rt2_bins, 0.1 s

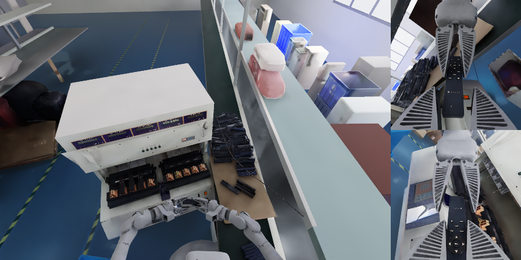R 448 63 97, 44 81 -39, 63 3 77, 35. L 448 119 94, 47 -80 -37, -65 -3 -76, 66. Camera -41 20 1322, 69 4 -72, 4 -100 -2

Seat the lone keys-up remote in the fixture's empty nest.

0 128 128 128 128 128 128 255 129 127 128 128 130 126 152
